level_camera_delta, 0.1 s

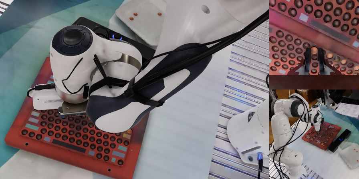R -43 696 293, 0 100 0, 98 0 19, 14. Camera 733, 15 87 48, 98 -18 0

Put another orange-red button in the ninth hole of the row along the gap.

R501499500500500500497
